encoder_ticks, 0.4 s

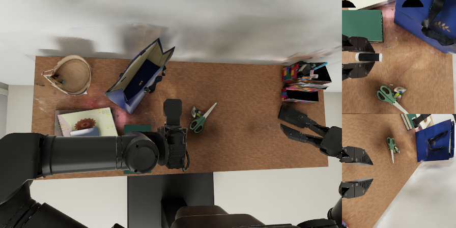R joints 27 -40 -52 -152 -10 70 85, 319 -323 212, 44 54 -72, 77 -63 0, 33. L joints 75 125 68 -144 165 0 77, 293 104 127, 11 -1 -99, -4 -100 1, 20. Camera 301 204 848, 7 -16 -99, -1 -99 16
2350,1594,1462,316,1930,2848,3010,33,2897,3473,2820,406,3923,2048,2927,20

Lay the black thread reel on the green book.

2038,1430,1887,299,1728,3064,2680,30,2871,3281,2774,356,3872,2167,2934,0
